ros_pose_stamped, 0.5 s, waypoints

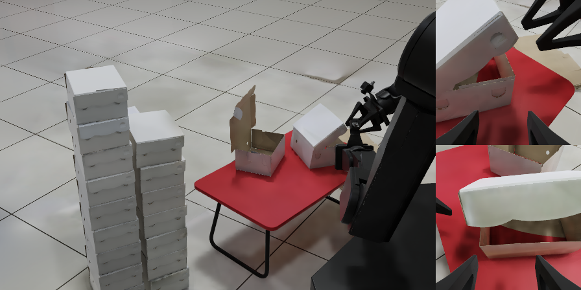R 403 -303 103, 48 71 -51, 83 -56 -1, 50. L 361 -199 75, 63 -69 -36, -74 -67 0, 41. Camera -272 1057 871, 58 -65 -49, -75 -66 -1
right_pose: {position: {x: 0.4028, y: -0.3032, z: 0.1031}, orientation: {x: -0.770, y: -0.402, z: -0.435, w: 0.236}}
right_gripper: {position: 0.0495}
left_pose: {position: {x: 0.3613, y: -0.1987, z: 0.0747}, orientation: {x: 0.755, y: -0.335, z: 0.515, w: 0.228}}
left_gripper: {position: 0.0414}

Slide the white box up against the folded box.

right_pose: {position: {x: 0.4032, y: -0.3077, z: 0.0967}, orientation: {x: -0.777, y: -0.399, z: -0.430, w: 0.227}}
right_gripper: {position: 0.0502}
left_pose: {position: {x: 0.3674, y: -0.1974, z: 0.0816}, orientation: {x: 0.753, y: -0.327, z: 0.524, w: 0.227}}
left_gripper: {position: 0.0233}
